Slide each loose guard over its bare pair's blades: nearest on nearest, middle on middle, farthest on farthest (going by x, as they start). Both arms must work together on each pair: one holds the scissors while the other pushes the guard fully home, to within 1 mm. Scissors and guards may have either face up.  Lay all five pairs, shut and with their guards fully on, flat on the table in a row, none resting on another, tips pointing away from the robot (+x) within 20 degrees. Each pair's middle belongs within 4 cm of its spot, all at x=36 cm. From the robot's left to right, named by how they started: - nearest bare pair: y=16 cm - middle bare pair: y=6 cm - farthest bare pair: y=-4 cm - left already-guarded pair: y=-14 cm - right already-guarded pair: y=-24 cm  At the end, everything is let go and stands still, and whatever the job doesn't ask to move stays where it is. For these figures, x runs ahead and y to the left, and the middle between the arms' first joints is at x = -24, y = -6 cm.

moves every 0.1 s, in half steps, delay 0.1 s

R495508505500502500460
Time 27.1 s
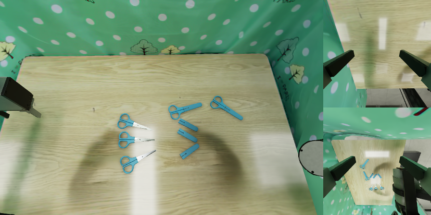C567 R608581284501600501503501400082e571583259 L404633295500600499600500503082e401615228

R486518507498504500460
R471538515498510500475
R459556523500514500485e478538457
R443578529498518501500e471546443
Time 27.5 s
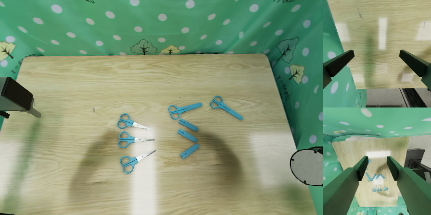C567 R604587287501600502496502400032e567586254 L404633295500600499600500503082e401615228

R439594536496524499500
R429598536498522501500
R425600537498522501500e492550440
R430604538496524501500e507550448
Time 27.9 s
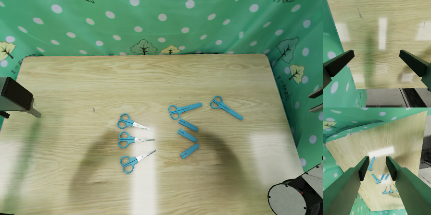C567 R591606296500600502476502403030e560594241 L404633295500600499600500503082e401615228

R433604537496526499500
R431602536498526500500
R427602535498524501500e506526468
R434598533498522500500e507520479
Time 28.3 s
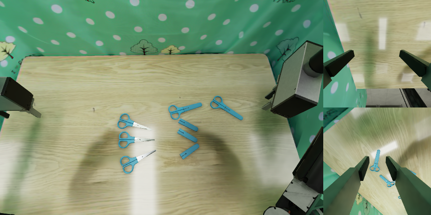C567 R577628305500600501455501411030e560601233 L404633295500600499600500503082e401615228

R440590532498522500500
R450570525498516501500
R459552516498510501500e516510502
R475532510498506500500e528516505
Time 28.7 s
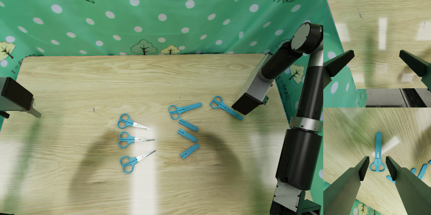C567 R565645312499600501442500419030e560604230 L404633295500600499600500503082e401615228

R493518504499502498500
R496508501
R496502499e508504500
R496500499e508504502
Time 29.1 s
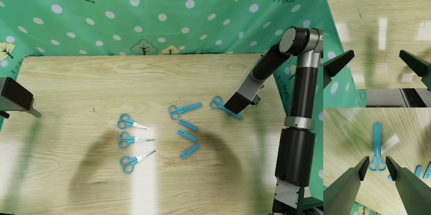C567 R563648314499600501440500420030e563605230 L404633295500600499600500503082e401615228

hold
R497502497
R497502497
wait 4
R495502503
R493506504
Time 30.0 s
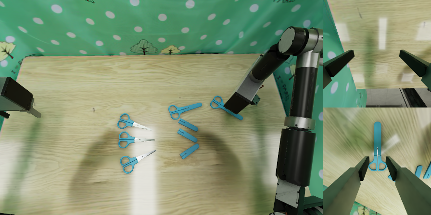C567 R563649314500600500440500420030e565606231 L404633295500600499600500503082e401615228

R495512503e529514507
R497516503e542522506
R505526503
R502530500
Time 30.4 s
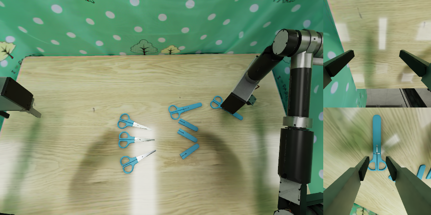C567 R562651315500600500440500420030e569608231 L404633295500600499600500503082e401615228

R500532498e532518498
R500532498e539520500
R508526500
R502520499
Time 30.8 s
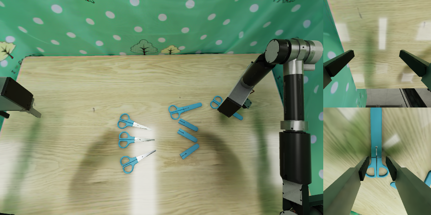C567 R562658315500600500440500420030e574611231 L404633295500600499600500503082e401615228

R500514500
R500508500e532510506
R500504500e531510508
R506504501
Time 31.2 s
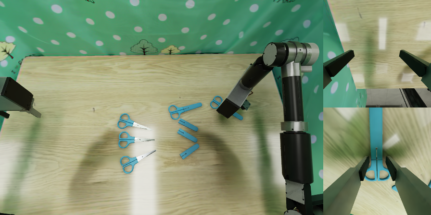C567 R562660315499600500439500421029e577613231 L404633295500600499600500503082e401615228

R501504496
hold
hold
hold
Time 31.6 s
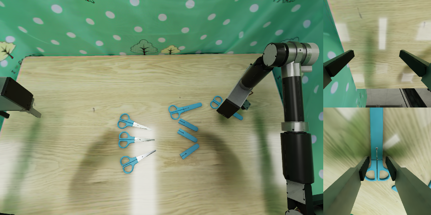C567 R562660315499600501440500420029e578613231 L404633295500600499600500503082e401615228

hold
R500496500500500500495
R500494500500500500495
R500496500500500500494
R500498500500500500494e513502505
R500494500500498500494e518504509
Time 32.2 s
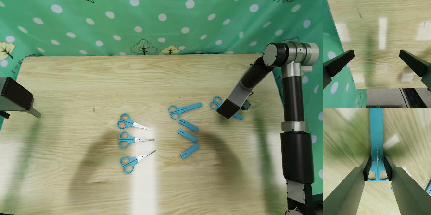C567 R561660314499600500440500420021e578613231 L404633295500600499600500503082e401615228

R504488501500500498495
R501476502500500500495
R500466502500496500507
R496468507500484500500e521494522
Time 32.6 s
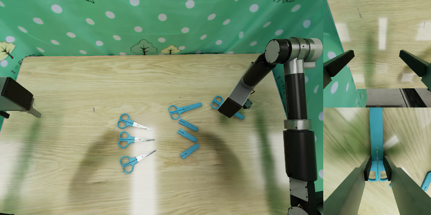C567 R562656314500600500441500420020e581613233 L404633295500600499600500503082e401615228

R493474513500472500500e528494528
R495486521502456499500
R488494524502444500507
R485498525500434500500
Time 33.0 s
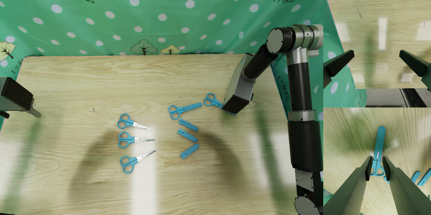C567 R559651317499600500465500406017e585611239 L404633295500600499600500503082e401615228

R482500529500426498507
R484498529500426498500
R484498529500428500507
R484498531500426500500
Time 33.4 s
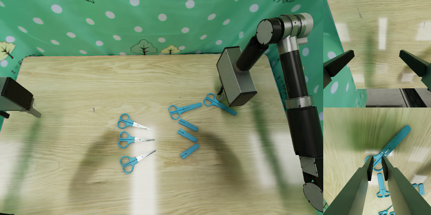C567 R555651322499600500522500402013e589607246 L404633295500600499600500503082e401615228

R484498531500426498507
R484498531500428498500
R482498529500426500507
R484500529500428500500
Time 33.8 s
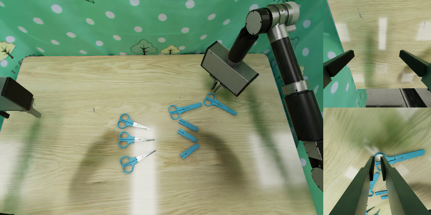C567 R551651328499600500573500432009e591601253 L404633295500600499600500503082e401615228

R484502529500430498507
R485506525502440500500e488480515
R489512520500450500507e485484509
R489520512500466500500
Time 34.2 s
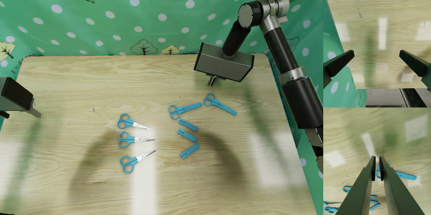C567 R548653334500600501597500476005e591596258 L404633295500600499600500503082e401615228

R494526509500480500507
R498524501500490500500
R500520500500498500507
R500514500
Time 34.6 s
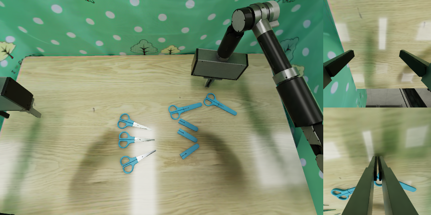C567 R547657336500600501599501489001e590595259 L404633295500600499600500503082e401615228

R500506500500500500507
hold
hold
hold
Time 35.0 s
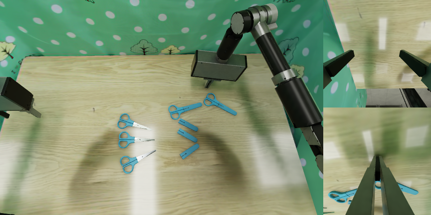C567 R547659336500600501599500489000e590596258 L404633295500600499600500503082e401615228

hold
R500500500500500500530
R498500500500500500530
R500500500500500500506
hold
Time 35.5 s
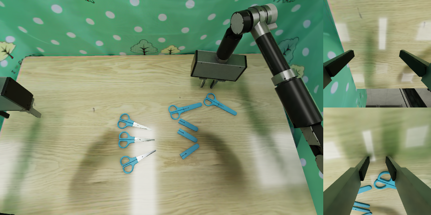C567 R547659336500600501599501489029e590596258 L404633295500600499600500503082e401615228

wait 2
R500494500
R500490500
R500478500500502500500
R500468498
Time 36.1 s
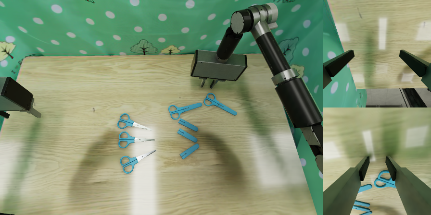C567 R547658335500600501599500490029e590596258 L404633295500600499600500503082e401615228

R501472496500516500500
R504480493500530500500
R507490487500544500500
R509498482500556500500
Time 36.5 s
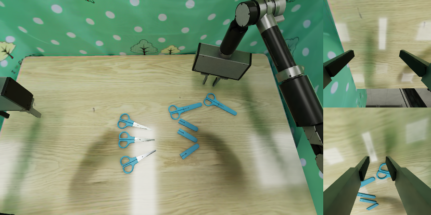C567 R548652334500600501596500472029e589596258 L404633295500600499600500503082e401615228

R510500476500564500500
R511500474500572500500e480526466
R511500474500574502500e478526465
R507500473500574502500
